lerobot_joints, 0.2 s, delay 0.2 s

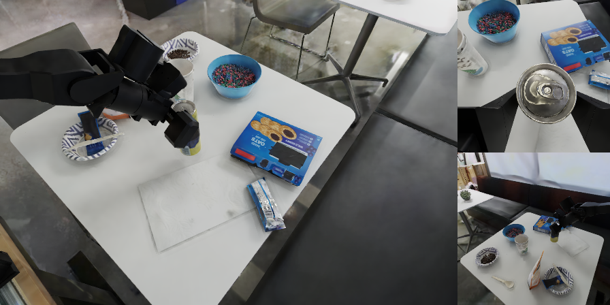R joints -10 101 76 -25 0 0, 464 -84 156, 63 -11 -77, -17 -99 0, 53. Camera 234 -407 566, 44 37 -82, 64 -77 0
{"j1.pos": -10.4, "j2.pos": 101.4, "j3.pos": 75.9, "j4.pos": -24.9, "j5.pos": -0.4, "j6.pos": -0.4, "grip.pos": 62}

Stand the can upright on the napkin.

{"j1.pos": -20.1, "j2.pos": 82.8, "j3.pos": 56.0, "j4.pos": -23.4, "j5.pos": -0.3, "j6.pos": -0.6, "grip.pos": 49}
